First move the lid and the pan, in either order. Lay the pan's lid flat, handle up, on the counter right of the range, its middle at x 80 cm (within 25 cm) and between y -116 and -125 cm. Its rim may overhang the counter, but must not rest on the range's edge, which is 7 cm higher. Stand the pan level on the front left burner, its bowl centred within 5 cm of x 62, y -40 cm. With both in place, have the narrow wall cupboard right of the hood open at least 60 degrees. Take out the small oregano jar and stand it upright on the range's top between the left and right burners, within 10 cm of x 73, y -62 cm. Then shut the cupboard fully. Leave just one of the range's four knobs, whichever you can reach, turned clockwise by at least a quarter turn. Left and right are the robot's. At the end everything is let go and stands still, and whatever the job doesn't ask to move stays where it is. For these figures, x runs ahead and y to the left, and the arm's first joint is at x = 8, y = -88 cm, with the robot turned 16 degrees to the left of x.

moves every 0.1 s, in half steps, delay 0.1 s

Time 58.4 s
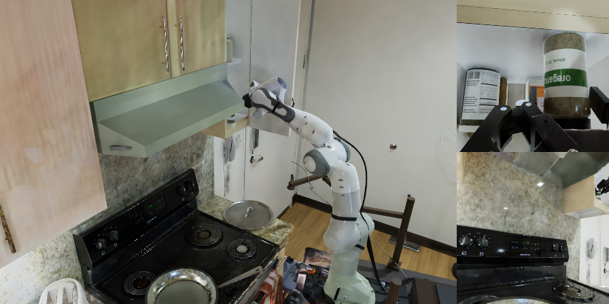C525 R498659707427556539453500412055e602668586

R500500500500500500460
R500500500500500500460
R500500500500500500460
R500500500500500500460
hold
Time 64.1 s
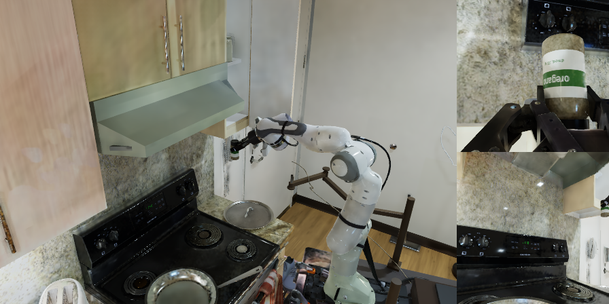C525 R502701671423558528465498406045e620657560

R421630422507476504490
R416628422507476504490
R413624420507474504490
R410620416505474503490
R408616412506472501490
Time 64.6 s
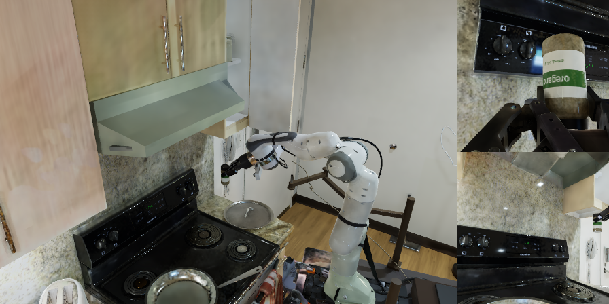C525 R489727653419557513482497402045e615658562

R406614408505470503490
R403610402505466503490
R401606396504464505490
R401602394504464505490
R396598393503464507490
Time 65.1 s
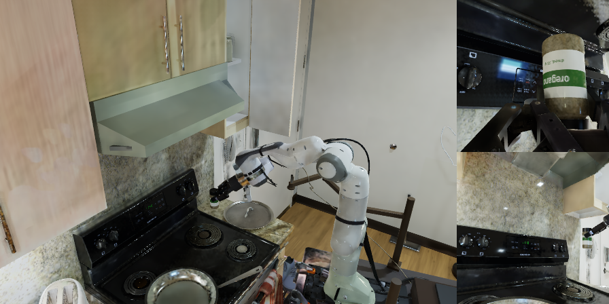C525 R475751631419558496503498400045e604661567

R391598397503464507490
R388602400502464508490
R391614409502468508490
R393626417502470508490
R411646446502478508490
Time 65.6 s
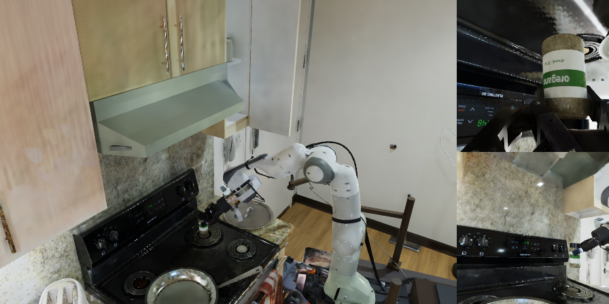C525 R463772608422558477527498404045e590667571

R425660469500486507490
R440654495500494507490
R450640510500498507490
R453600516501500510490
R456564518501502510490
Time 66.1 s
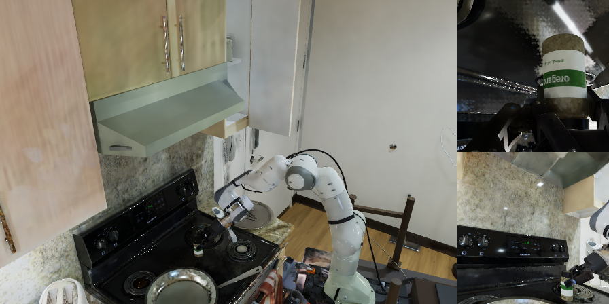C525 R457801600425559469536497407045e575680578

R460532520501504510490
R463512520501504510490
R468502518502504508490
R471502517502502508490
R474502517500502507490
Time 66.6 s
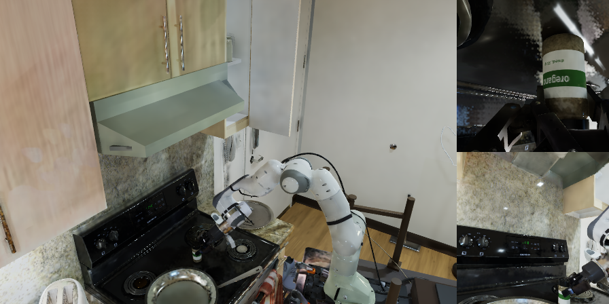C525 R455807600424558470536498407045e570685580

R474502517500502507490
R475502515500502507490
R477502514500502507490
R483502509
R491502504
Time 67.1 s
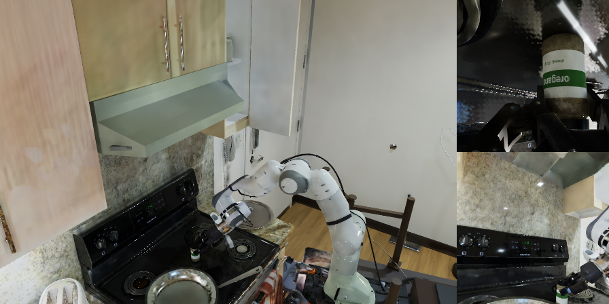C525 R453807602423556470535499406045e570686581

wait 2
R502502497
R504502498
R504502498
R504502498
R504502498
R504502498
R504502498
R504502498
R504502498
R504502498
R504502498
R504502498
R504502498
R504502498
R504502498
R504502498501500498525
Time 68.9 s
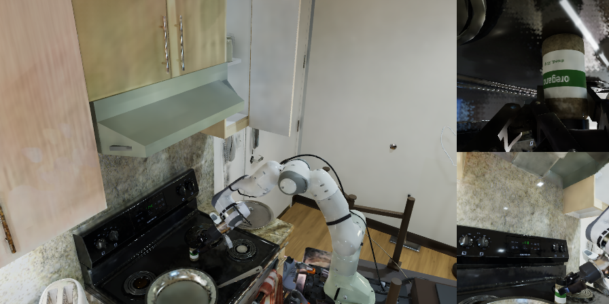C525 R452807603422555470535500406045e569687581

R504502498501500498525
R504502498501500498525
R500498500501500498519
R494492506502502501510
R493488508
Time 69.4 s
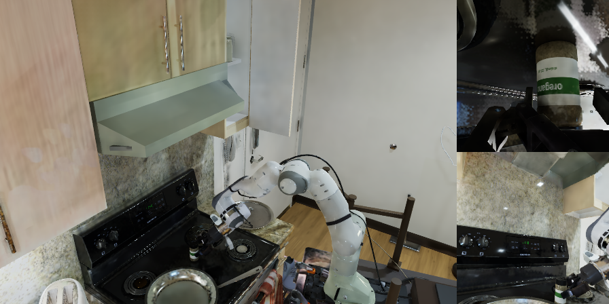C525 R453809601423556470535499407069e569687581

R493488508
R491488507
R492488505
R495490504
R497494501
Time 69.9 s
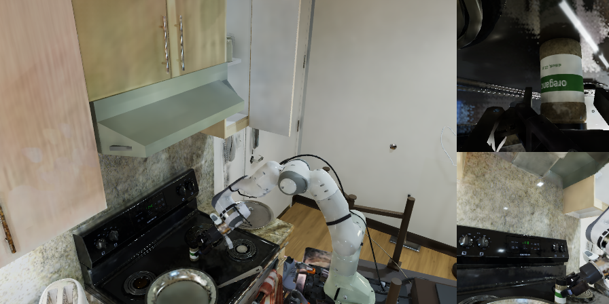C525 R452808602422555471535500406069e569687581

hold
hold
R514494504
R526484507
R557462518
R587444526
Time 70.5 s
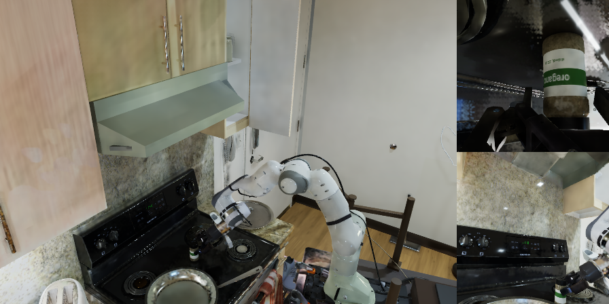C525 R452807603422555471534500406069e571686581

R609414535498500499500
R621390535497502498500
R612356530491508499500
R603330522489514498500
R590312517487518499500
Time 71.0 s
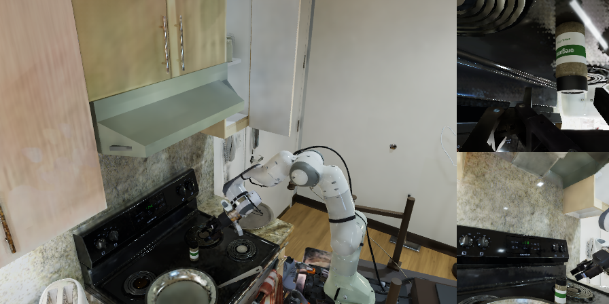C525 R466791614420556477528502404069e583674578

R585306514487522499500
R583308517488524497500
R581314521487526495500
R580318522487526495500
R578320526487526495500
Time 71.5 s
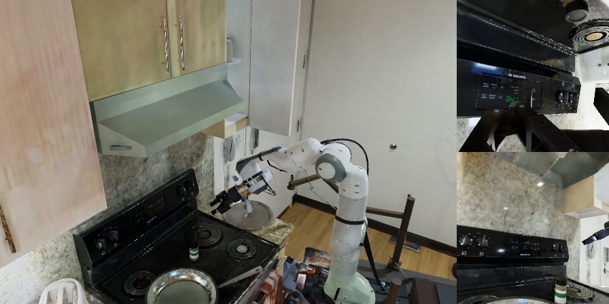C525 R476754620416553488513497401069e606660565

R579324528487528495500
R579328531487528495500
R588334536487528495500
R594340542490528494500
R607352548488528493500
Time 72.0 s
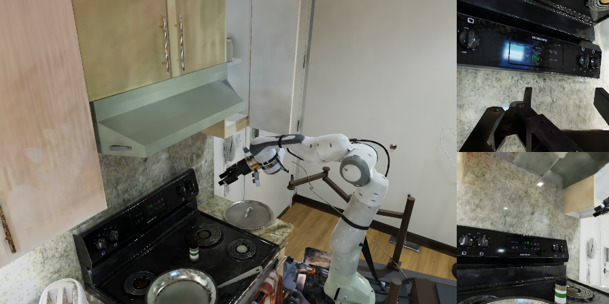C525 R487717628415553500495493400069e625657552

R615360550488526493500
R626372555486522492500
R633382561486520492500
R645398569487518490500
R652410573487518490500
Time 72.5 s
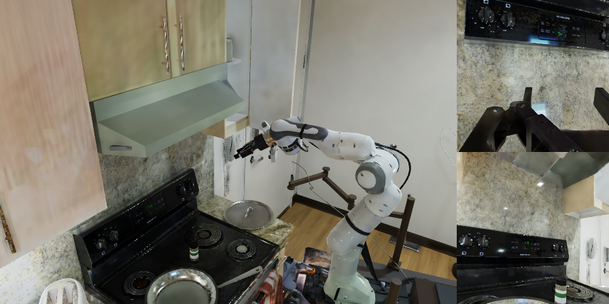C525 R509688639416553513479490403069e638658541

R660428575488516488500
R666440577488514488500
R670454579489512487500
R673462581488512486500
R675468582488512486500
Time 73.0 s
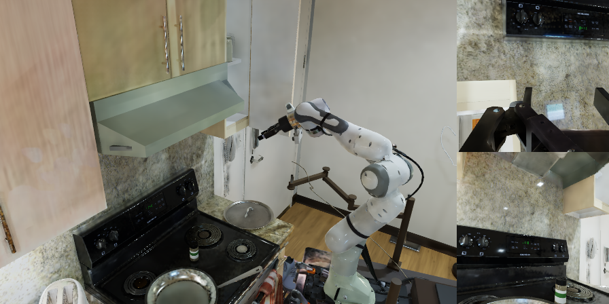C525 R539672654419555520469489405069e644660536

R677470583488510486500
R673474592491510488500
R670478602496510488500
R660486622501512491500
R653494634504512493500
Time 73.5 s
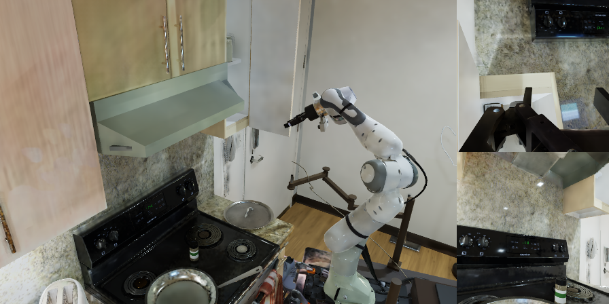C525 R572662669420555525462487408069e647660539

R641502650508514498500
R628506661512512503500
R612508670515512509500
R601510677519512511500
R553512684520512510500
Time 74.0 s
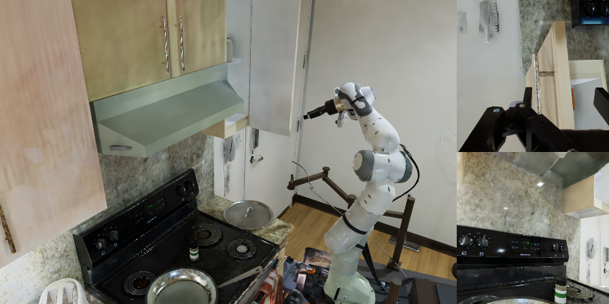C525 R600659694420545540453493412069e643659552

R510512686519510504500
R441514665511506497500
R389516646505502491500
R360518624501498487500
R355516609499498486500
